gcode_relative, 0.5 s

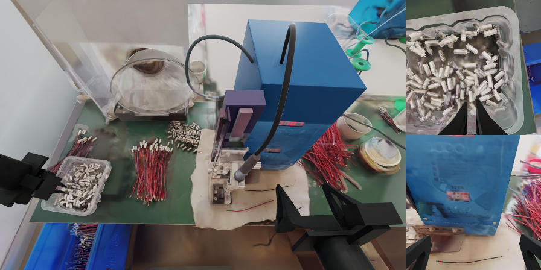R 448 -244 152, 92 1 -38, 2 -100 1, 89. L 476 303 47, -8 -24 -97, -96 27 1, 9. Camera 394 -43 478, 47 -2 -88, -1 -100 2

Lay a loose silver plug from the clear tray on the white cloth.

T1 G91 G1 X0.0 Y0.0 Z0.0 A0.0 B0.0 C0.0 S88.9
T2 G91 G1 X2.9 Y-0.8 Z-5.1 A0.0 B0.0 C0.0 S10.4
